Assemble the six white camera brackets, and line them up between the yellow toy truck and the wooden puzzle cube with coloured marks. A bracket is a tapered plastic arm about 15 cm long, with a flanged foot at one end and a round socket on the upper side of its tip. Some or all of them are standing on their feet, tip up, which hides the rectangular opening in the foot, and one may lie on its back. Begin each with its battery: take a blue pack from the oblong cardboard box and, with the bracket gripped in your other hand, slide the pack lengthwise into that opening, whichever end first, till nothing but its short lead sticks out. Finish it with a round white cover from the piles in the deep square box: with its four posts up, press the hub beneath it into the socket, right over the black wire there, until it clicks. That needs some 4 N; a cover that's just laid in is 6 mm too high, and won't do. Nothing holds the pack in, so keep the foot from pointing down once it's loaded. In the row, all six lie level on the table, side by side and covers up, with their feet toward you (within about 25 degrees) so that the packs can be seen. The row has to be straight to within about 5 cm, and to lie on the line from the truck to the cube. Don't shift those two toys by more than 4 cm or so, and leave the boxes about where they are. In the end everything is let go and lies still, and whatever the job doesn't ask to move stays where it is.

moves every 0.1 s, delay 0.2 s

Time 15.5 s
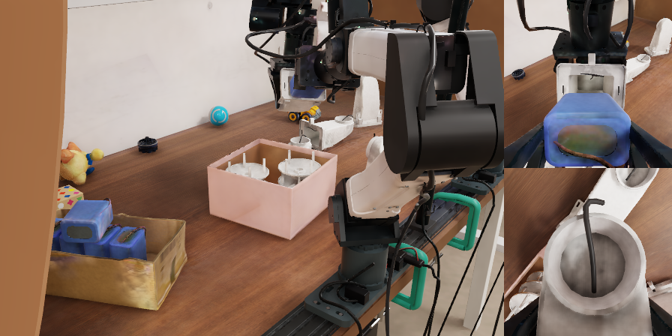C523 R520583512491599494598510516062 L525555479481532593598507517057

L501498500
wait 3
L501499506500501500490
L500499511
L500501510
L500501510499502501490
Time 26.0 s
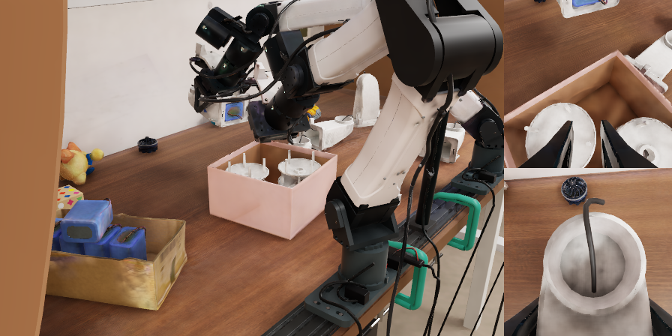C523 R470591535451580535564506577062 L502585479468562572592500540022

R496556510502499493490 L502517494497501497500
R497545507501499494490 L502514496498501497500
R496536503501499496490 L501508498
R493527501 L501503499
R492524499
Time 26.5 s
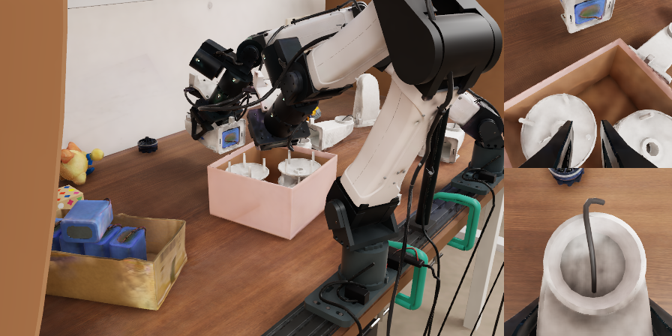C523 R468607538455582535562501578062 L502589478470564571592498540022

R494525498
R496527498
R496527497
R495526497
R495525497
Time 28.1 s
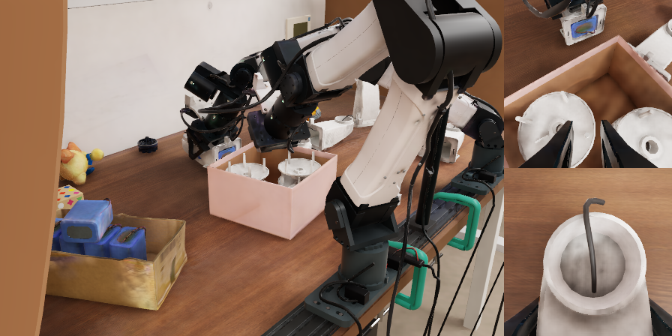C523 R466617538456583536563499578062 L502589478471564571592498539022

R499497498
R499497498
hold
hold
hold
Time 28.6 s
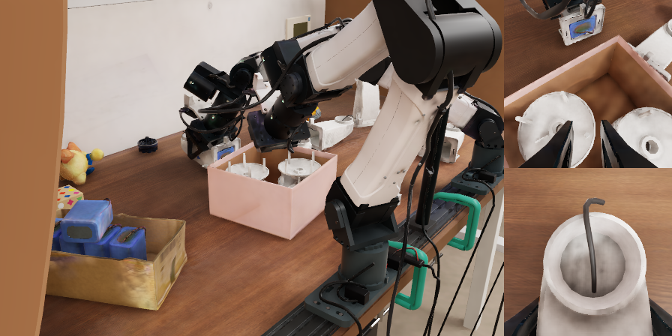C523 R465617538456582536562500578062 L502589478471564571592498539022

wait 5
R500504501
R500509501
R501513500
R504518500
R507521499500500497490
R507521499500500496490
R507518499500500496520
R507516499499500496520
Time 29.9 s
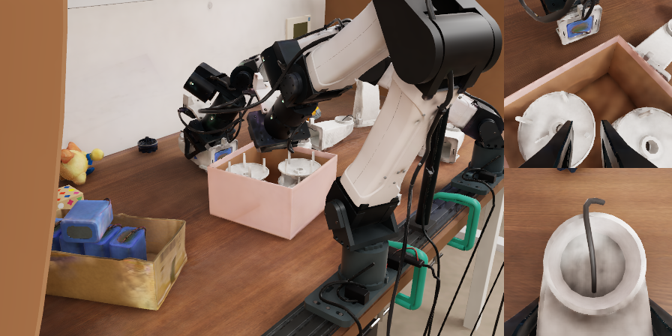C523 R464617538453580537562501578062 L502589478471564571592498539022

R507516499499500496517
R508517498499500496500
R508517498499500496500
R508517498499500495500
R507500498499500496500
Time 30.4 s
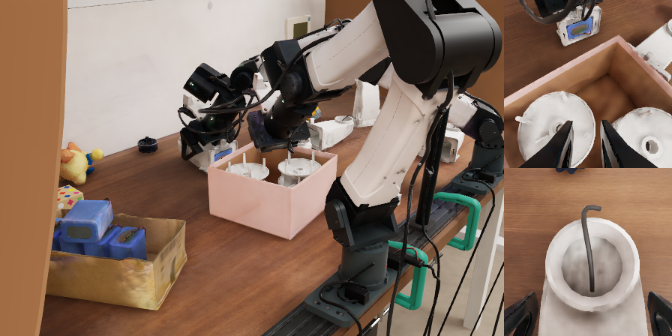C523 R464617538453580537563501578081 L502589478471564571592498539022

R506484498499500496500
R501474499
R494456501500499504500
R494449501500498506500
R496451500500497505500
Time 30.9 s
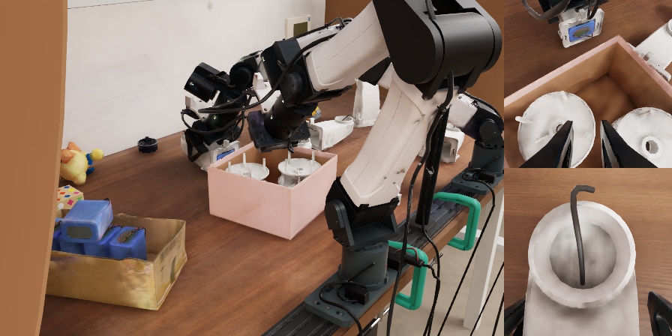C523 R467615538459584536563497578081 L502589478471564571592498539022

R498449502501491509488
R503451504501484512488
R513459504501479511482
R519469507501476508487
R521479507501475506483
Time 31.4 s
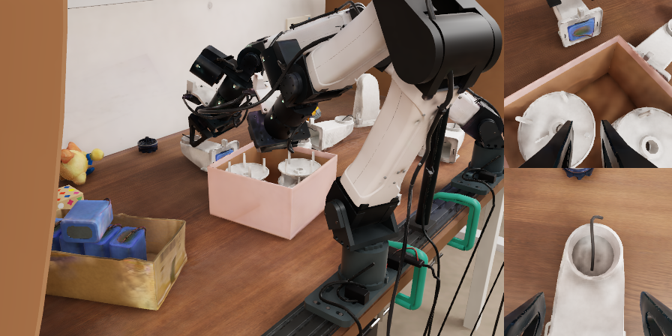C523 R468605537448579532552500585063 L502589478471564571592498539022

R520483504501473506488
R519482500500472507483
R518478499500471509488
R517475499501471510484
R517474498501471510489
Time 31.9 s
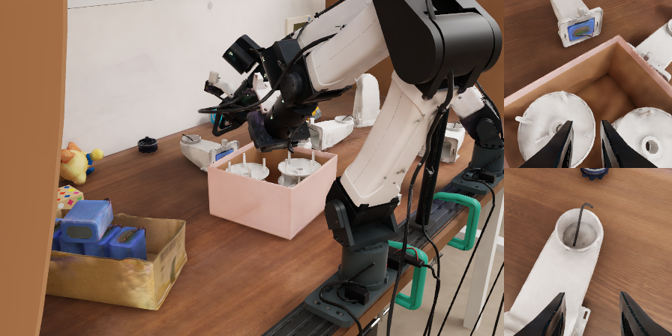C523 R478603540437576516526501597034 L502589478471564571592498539022

R517475497501471511483
R517475497501470511488
R510477496500478510495
R509477495501479510488
R510477495500480510488
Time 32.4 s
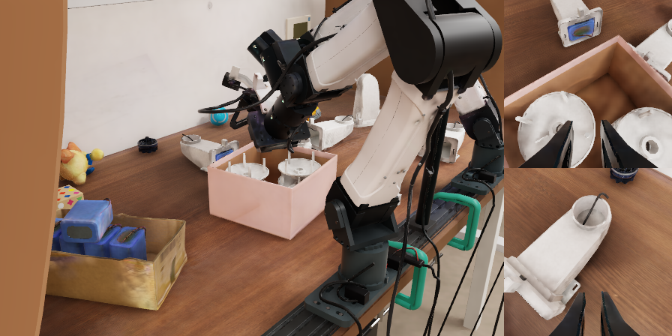C523 R485600541430571496496501600012 L502589478471564571592498539022

R511477496500481510500
R508478499500486508500
R508479497500487507500
R507480496500487507500
R508479499500487508500
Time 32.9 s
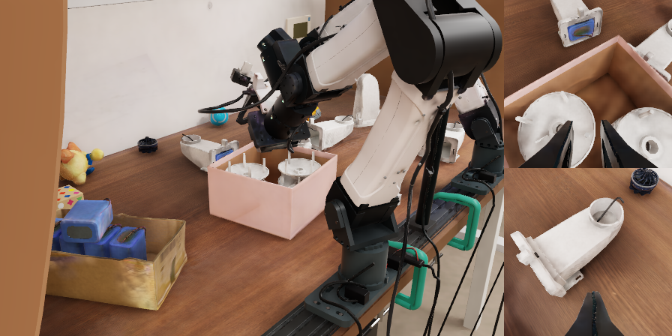C523 R488599540428567484478500598000 L502589478471564571592498539022

R509478501500488508500
R509478500500488508500
R505478499500490508500
R502478499500493507500
R501478499499495506500
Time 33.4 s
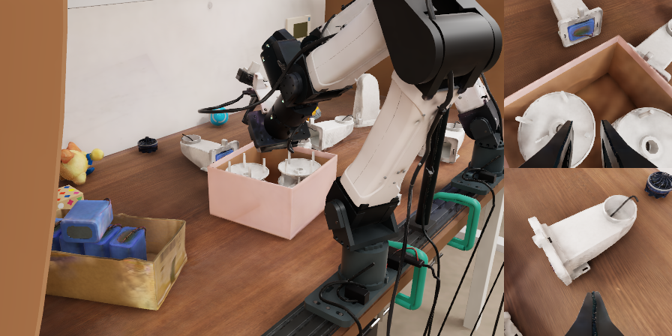C523 R492599540428565475467499594000 L502589478471564571592498539022

R500479500499497506500
R499478501499498506500
R499479502499499506500
R499481502500499505500
R499488501500499503500
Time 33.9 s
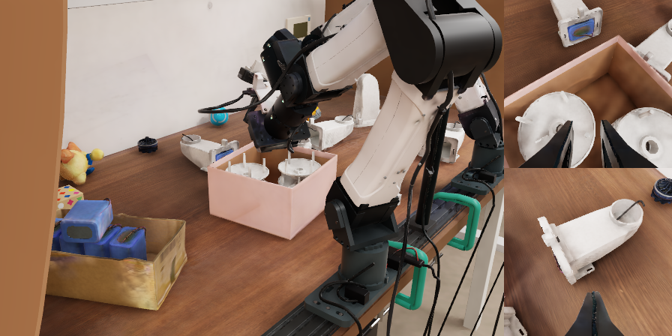C523 R492596540428563473464499593000 L502589478471564571592498539022

R499495501
R499499501
R499499502
R498499501
R498499501
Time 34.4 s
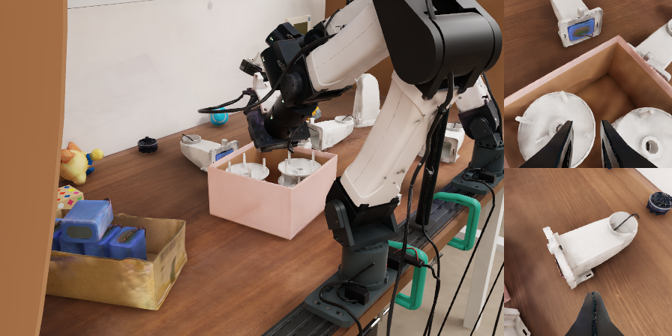C523 R492593540426561472463498593000 L502589478471564571592498539022

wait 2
R500502500
R500503500
R500503500
R501503500
R501503500 L499503501497499499500
R500503500 L499507501495498499500
R500503500 L499509502494497498500
R500503500 L498509503493497497500
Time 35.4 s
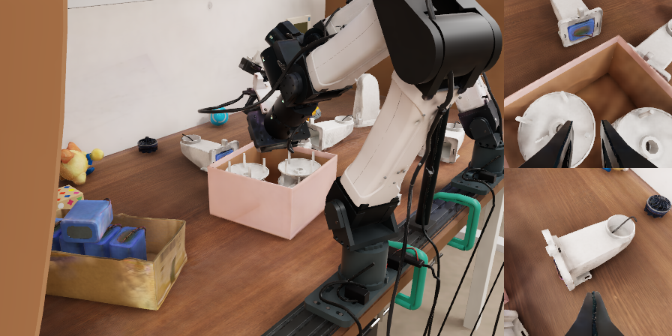C523 R492592540426561472463497593000 L502590478471565570592498540022

R500502500 L499508505495497498500
R500502500 L499505507
R500502500 L500505507
L500505506
R500502500 L501507504
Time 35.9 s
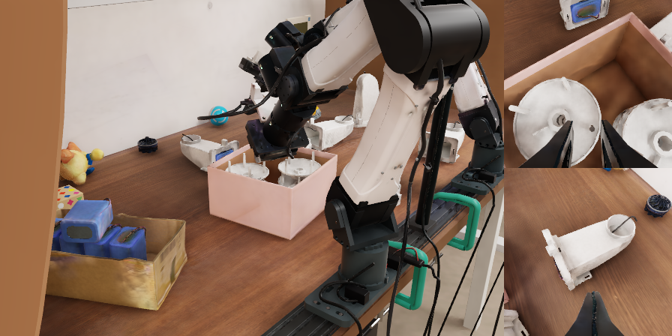C523 R492592540426561472463497593000 L501594477470570565591499542022

L503510502
L503514501
L504514500
L504512499497500498500
L504508500
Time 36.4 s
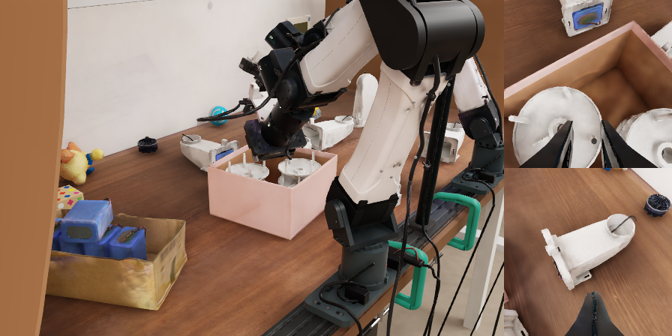C523 R492592540426561472463497593000 L500595479469569566590500543022

L504507500
L504507500
L504507500
L503506500
L502504500
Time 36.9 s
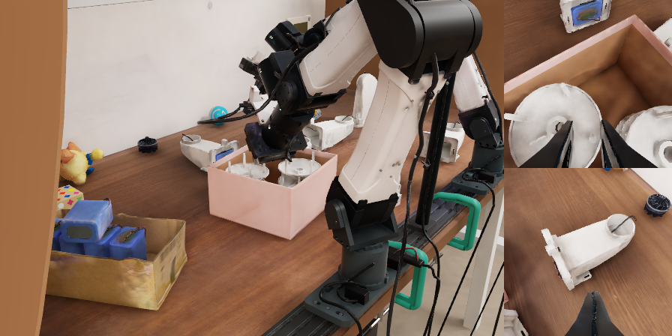C523 R492592540426561472463497593000 L501596479470570565591499542022

L501502500
hold
hold
hold
hold
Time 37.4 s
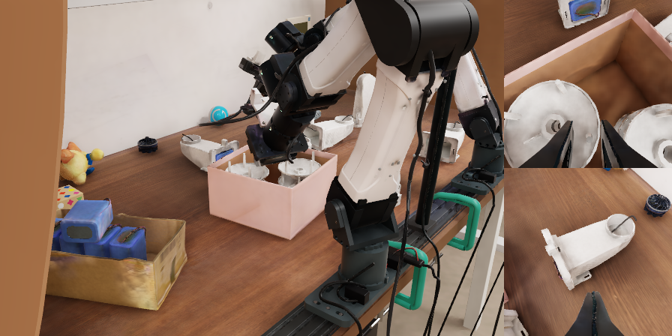C523 R492593540426561472463498593000 L501597479470571564590499543022

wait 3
R492501490498500506500 L500500500500500500492
R484502479495501511500 L500500500500500500492
R483508468491501512500 L500500500500500500483
R486514457487499509500 L500500500500500500486
R490525463487499504500 L501491500502500501500
R496536471489500498500 L501481501503500501500
R501531482491500495500 L505470501502500501500
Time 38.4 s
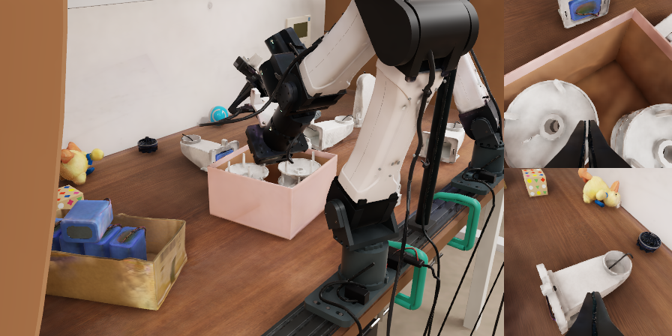C523 R482591533414542473465489593000 L501597479470571564590499543003

R504520489494500495500 L508458505502500500498
R504507493496501498500 L508445511504500502498
R504504494 L506437513507499503498
R504504494 L502448511508498503498
R504505494 L492455518508501503498
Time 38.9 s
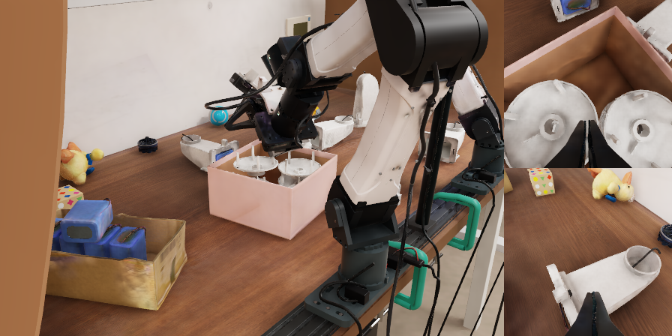C523 R481598530415543471465495594000 L507588477473575560591500541003

R503502495 L485461524506504502498
R501500496 L479470533505508502498
R501499498 L475482536503512502498
R500497500 L475490538503515502498
R500497501 L483488530504513502498
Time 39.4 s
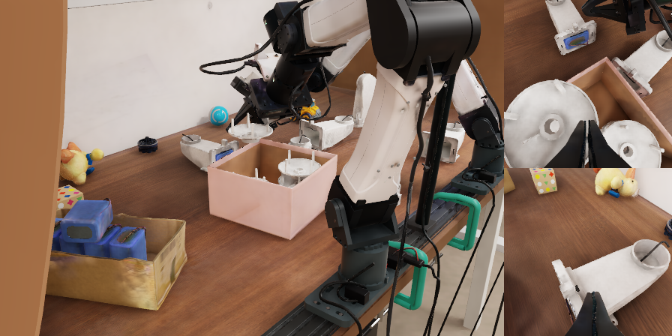C523 R482600528415544470465498594000 L501579486474573563592500539003

R500496501 L483486531506514502498
R500497501 L480485535506515502498
R500497501 L474486541506516502498
R500497501 L482487530506513502498
R500497501 L482486530506514502498
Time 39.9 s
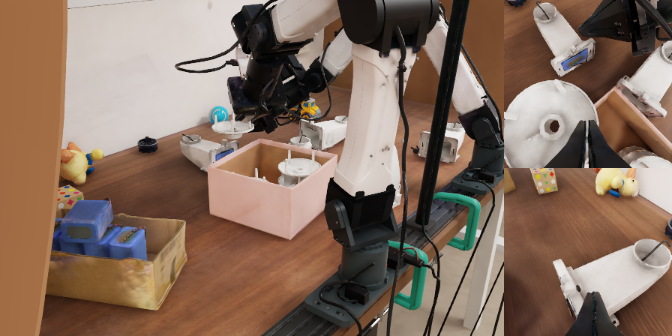C523 R482600528415544470465498594000 L493581498483574566597499526003

R500497500 L479485534506515502498
R500497501 L473487540506516502498
R499497500 L482490527505513502498
R499496501 L483489527505513502498
R499497501 L480487531505514502498
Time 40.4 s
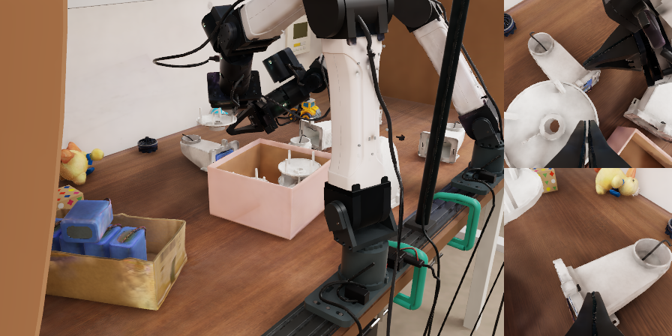C523 R482600528416544470465498594000 L485582511492572569599499512003

R499496500 L473488538506516502498
R499497500 L480490526505512501498
R499497500 L480491526505513501498
R500498500 L479488531505514501498
L472488538507516502498
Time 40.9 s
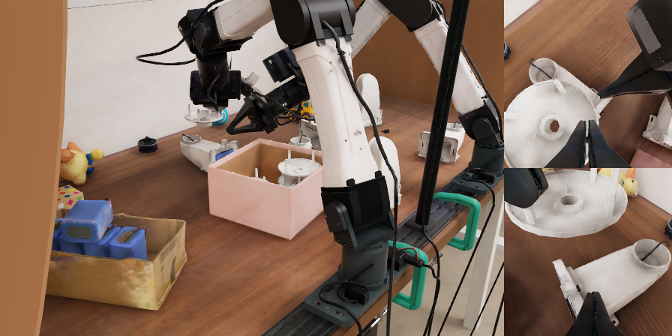C523 R482600528415544470465498594000 L478583521501573568600499499003

L480491526506512502498
L483499522506511502498
L485503521506509501498
L484507522506508501498
L487511515504506500498
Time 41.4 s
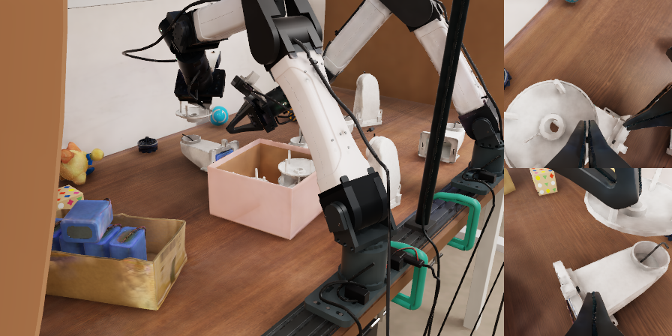C523 R482599529415544470465498594000 L471585534509571570599501487003

L490509510504505499498
L491504507504503500498
L491500506505503500498
L491497507505503500498
L491497507505502501498
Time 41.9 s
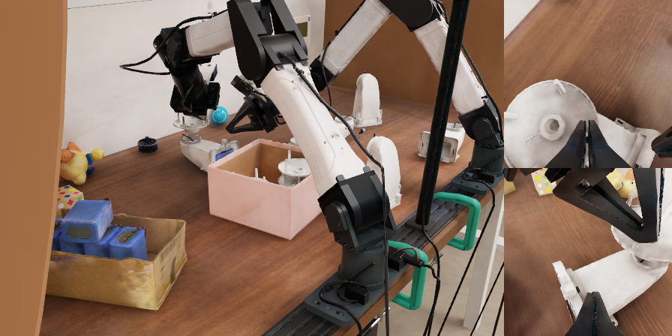C523 R482599529415544470465498594000 L469594537512572568599499484003

L491497507505502501498
L491498506505502500498
L491500506505502500498
L492497506505502500498
L493492504505502500498
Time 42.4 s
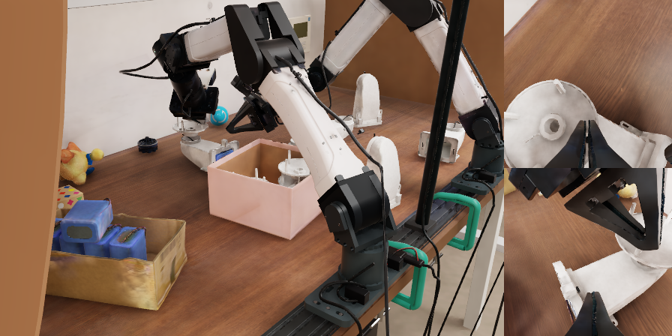C523 R482599529415544470465498594000 L468597539512572568599500484003

L493490504505502500498
L493491503505502500498
L493491503505502500498
L494491503505502500498
L494492503504502500498
L497494502503502500498
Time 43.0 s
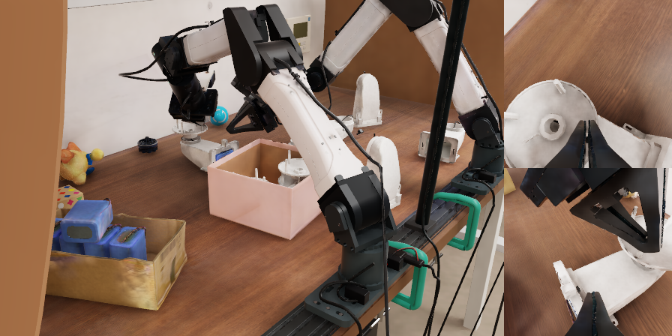C523 R482599528415544470465498594000 L467597539512571570599500483003

L499497501
hold
hold
hold
hold
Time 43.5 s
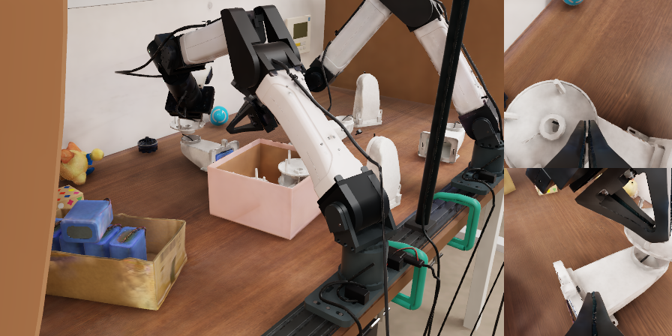C523 R482599528415544470465498594000 L467595540514568572598500481003

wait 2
L502499501
L504497502
L504498502
L504498502
L504498502
L504498502
L504498502
L503498501
L501498501
L501498501
L501498501
L501498500
L501498500
L501498500
L501498500
L501498500
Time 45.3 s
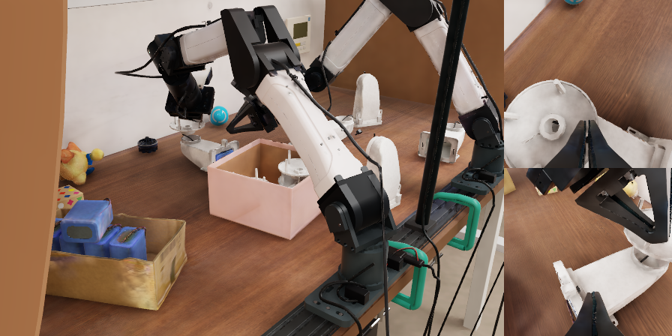C523 R482599528415544470465498594000 L467595540513569571598500482003

L501498500
L501498500
L500498500
L502497501500500501498
L503496502
L503497501
L502496501
L500496500
L500496499
L500496499
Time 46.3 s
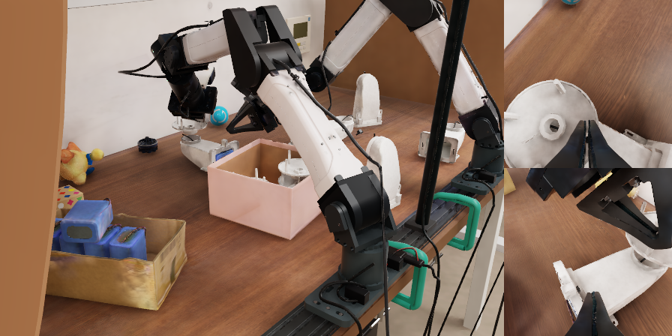C523 R482599528415544470465498594000 L468595541513569571598500482003

L500496499
L500496499
L500496499
L500496499
L500496499
L500497500
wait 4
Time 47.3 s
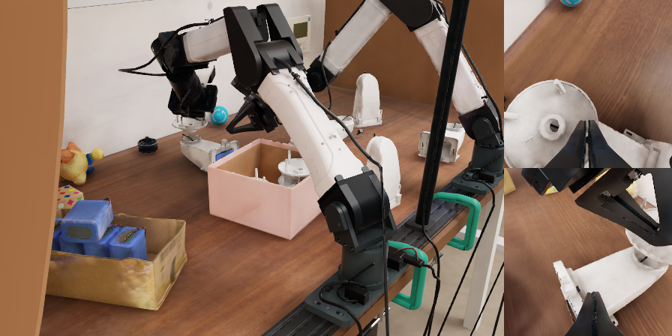C523 R482599528415544470465498594000 L468594541513569571598501482003

R500501498501500501500 L500505500
R500502496 L500510499499500499498
R501505496 L501513499
R501507498 L500513499498500498498
R501509499500501499500 L500515499497500498498
R501511500499501498500 L500516499497500498498
R501514500499501497500 L500516499497500498498
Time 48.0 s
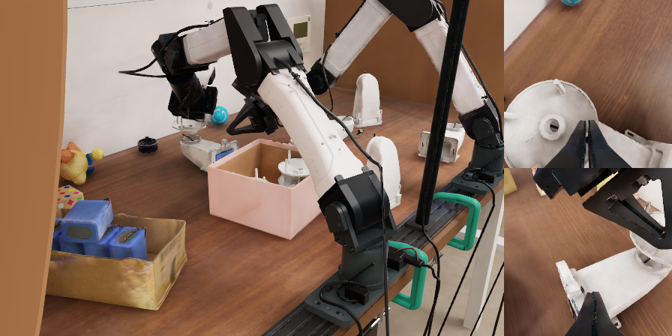C523 R483600527414542470465496594000 L468595541512569572598501482003

R501516500498501496500 L500517499497500498498
R501519499498501496500 L501517499497500498498
R502522499498500495500 L501517499497500498498
R507536497497501491500 L502528495495499496498
R513550496495501487500 L504539492492499494498
R516557494494501485500 L505545490490499494498
R516555494495501486500 L506554488488499493498
R517554494495502486500 L509567484486499491498
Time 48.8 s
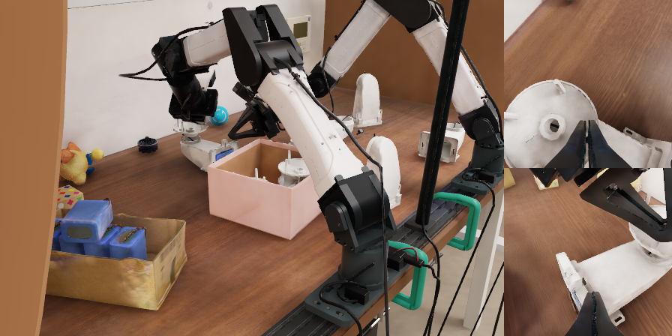C523 R484604527416545470465499594000 L468597540513570571598500483003

R517554494495502486500 L509564485487499491498
R517554494495501486500 L508560485487499491498
R517554494495501485500 L508559484487499491498
R517554494495501485500 L508559485487499491498
R516553494495501486500 L508559485487499491498
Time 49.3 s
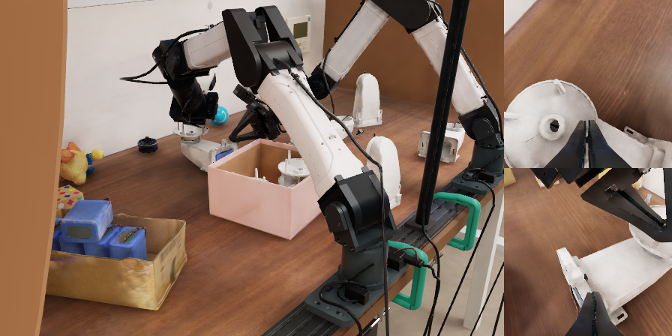C523 R484604527416545470465498594000 L468599540513570570598500483003

R507531497497501492500 L505545489490499493498
R498510500499500498500 L503527494494500496498
R499511500 L502521496496500497498
R500513499499500497500 L501517497497500497498
R500513500499500497500 L500514498497500498498
R500513500499501497500 L500512499
R500513500499501497500 L499509500499500498498
R500514500499501497500 L499507501
R500513499499500497500 L498505502500500499498
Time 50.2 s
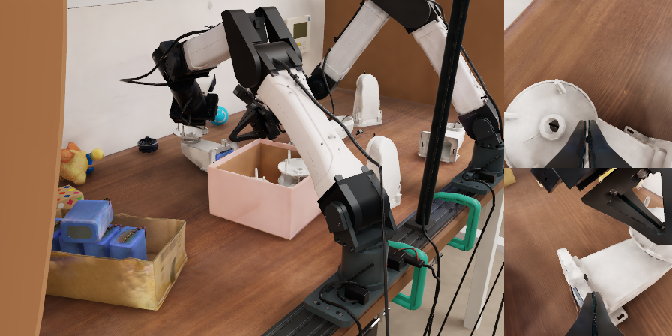C523 R484604527416545470465498594000 L468599540513571570598499483003

R500513499499500497500 L498502503501501500498
R501512499499500497500 L498502503
R502512500499501497500 L499503502
R502512500499501497500 L499503502
R502512500499501497500 L499503502
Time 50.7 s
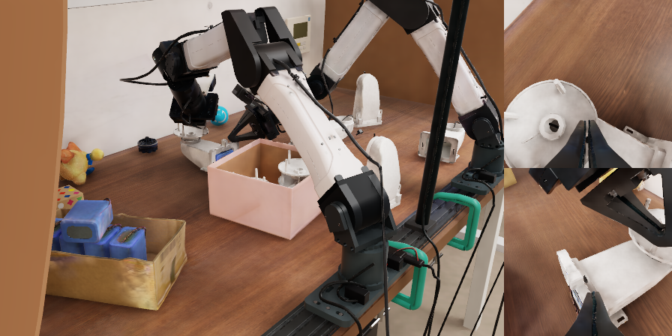C523 R483604527416544469465499594000 L468599540513571570598499483003

R502512500499501497500 L499503502
R502512500499501497500 L499503502
R502512500499501497500 L499503502
R502512500499501497500 L499503502
R502512500500501497500 L500503502
R502512500500501497500 L500503502
R502512500500501497500 L501503502
R502512500500501497500 L501502501
R502512500500501497500 L500502500
R502512500500501497500 L500502500
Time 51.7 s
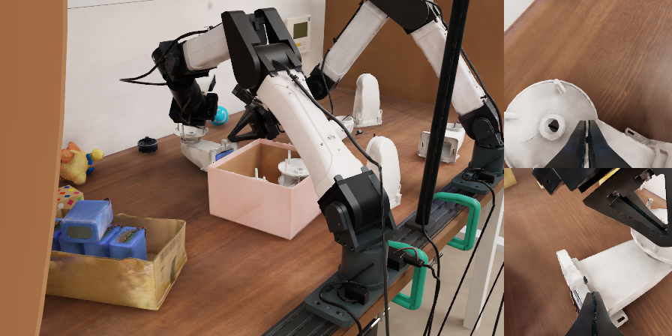C523 R483604527416544469465499594000 L468599540513570570598499482003

R502512500500501497500 L500502500
R502512500500501497500 L501502500
R502512500500501497500 L500502500
R502512500500501497500 L500502500
R503512500500501497500 L500502500
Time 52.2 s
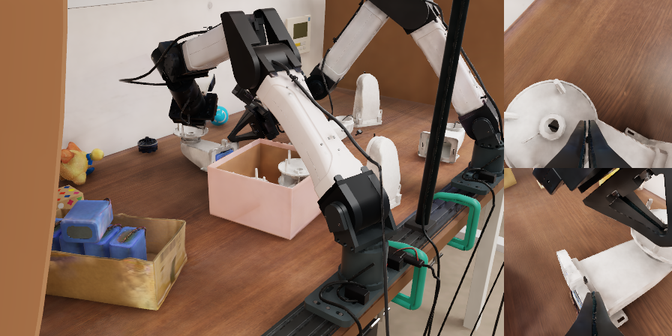C523 R483604527416544469465499594000 L468599540514570570598499482003

R503512500500501497500 L499502500
R507523498498501494500 L501510497497499499498
R511534497497501491500 L503518494495499497498
R518548495496502487500 L506538488490498495498
R524561493495502483500 L510557481486498492498
R532575491493503478500 L514575474482498489498
R539588488492503474500 L518591468477497487498
R540587489493504474500 L523602461473496486498
R542588489493504473500 L526613456470496485498
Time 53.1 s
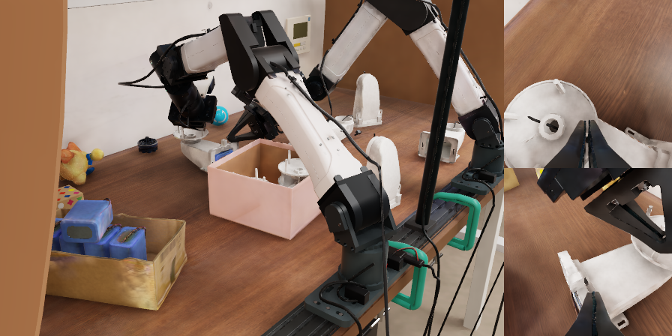C523 R483604527416543467464499593000 L468601540516569570598497480003

R542587489493504473500 L526611456470495486498
R542587489493504474500 L525607457471495486498
R542587489493505474500 L525606457471495486498
R542587489493505473500 L525606457471495486498
R543587489493504473500 L525606457470494487498
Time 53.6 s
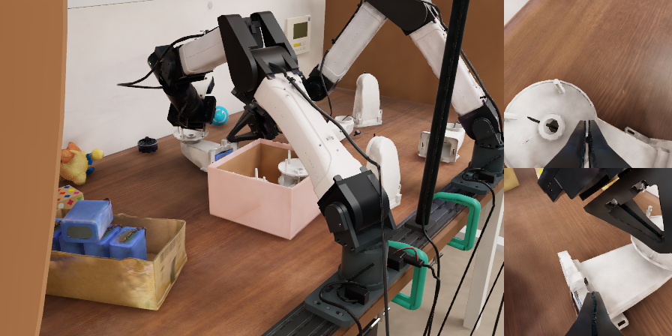C523 R483604527416543467464499593000 L468601540518569571598497479003

R542587489493504473500 L525606457470494487498
R538580490494504476500 L520587466475494490498
R534573491494504478500 L514567476480495493498
R527559494496504482500 L510548483485495495498
R520545497497503486500 L505533490489495498498
R513531499499503490500 L503518495493496500498
R508522500500503493500 L501503499496496502498
R506516501500503495500 L501500500497496502498
R503507502501502497500 L500497501498496502498
R503508502501502497500 L500497501498496502498
R503508502501502497500 L500498501497496502498
R503508502501502497500 L500498501497496502498
R503509502501502497500 L500498501498496502498
R503509502501502497500 L500498501498497502498
R503509502501502497500 L500498501498497502498
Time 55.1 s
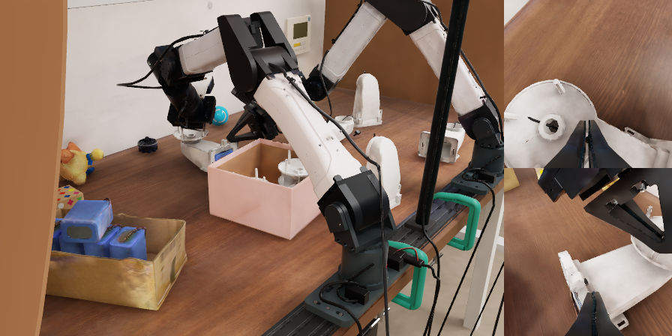C523 R483604527416543467464499593000 L468601540518569571598496479003

R503509502501502497500 L500498501498497502498
R503508502501502497500 L500498501498497502498
R503509502501502497500 L500498501498497502498
R503508502501502497500 L500498501498497502498
R503509502501502497500 L500498501498497502498
R503509502501502497500 L500498501498497502498
R503508502501502497500 L500498501498497502498
R502504502501502498500 L500498501498497502521
R501500503501502499500 L500498501498497503521
R500487503503502502500 L500488501500497503514
R498473504504502504500 L499472502503498504500
R500462504503506504514 L498460501505498504500
R501452504502510505507 L497448502506499505500
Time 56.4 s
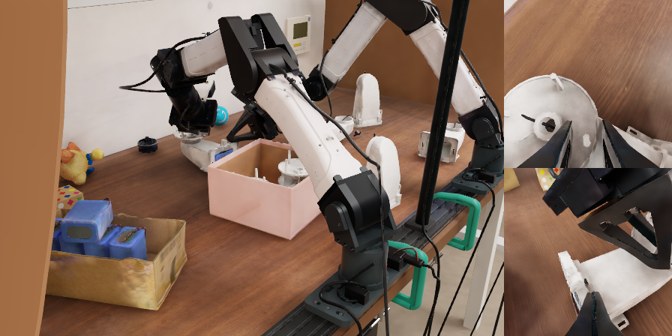C523 R482604527416543468464499593000 L468604540515571569598497481023

R504445503499515504505 L498433502506499504500
R505438503497520503500 L497416504508499505500
R502442505498516505509 L495420508510500507500
R502443507498518505507 L494423498510496507500
R506449508496520503500 L494426486508493505500
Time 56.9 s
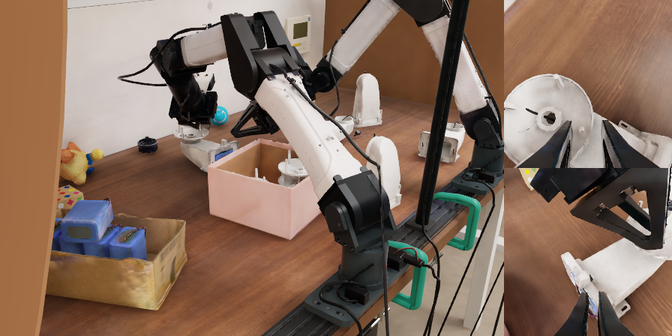C523 R485597526415549481480503598012 L468596540515573567598496482023

R505454506497516504500 L496434485507494504500
R502451506498515506507 L494441476506491503508
R504453506498516505507 L491452465504487502508
R505454505497517505500 L487457459503484502500
R505452505497517506506 L482454455503481503506
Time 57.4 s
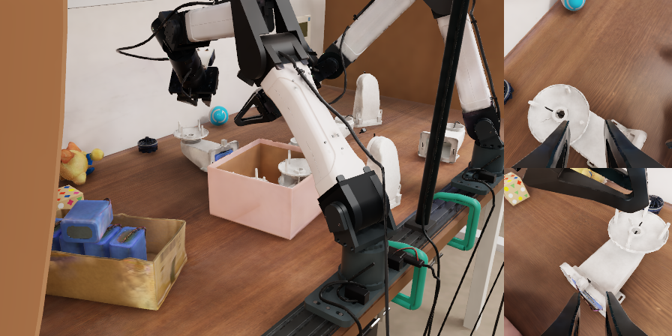C523 R488593526416554496500508600021 L469585534510572568599496489031

R506453506497518506506 L482454454503481503506
R507455506497518505500 L484457455503481503500
R507455506497518506507 L484461454504481503506
R506454506497519506507 L485465453503480503506
R504453507497519507500 L486467454503481503500
